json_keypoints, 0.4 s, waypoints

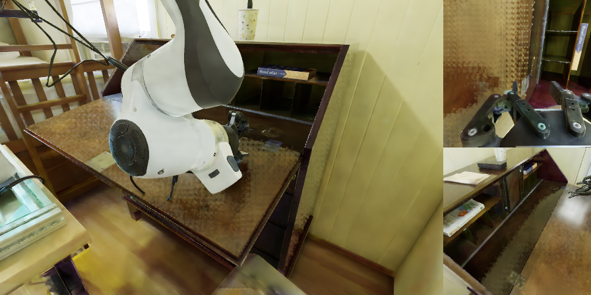R 430 -464 36, 93 2 -37, 37 6 93, 58. Camera -9 -693 285, 72 50 -47, 57 -82 1
{"arm": {"points": [318.7, -467.2, 80.0, 415.8, -466.6, -0.6, 444.5, -461.9, 71.7]}}

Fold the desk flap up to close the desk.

{"arm": {"points": [148.8, -414.7, 72.6, 232.6, -404.1, -21.1, 270.9, -397.0, 46.1]}}
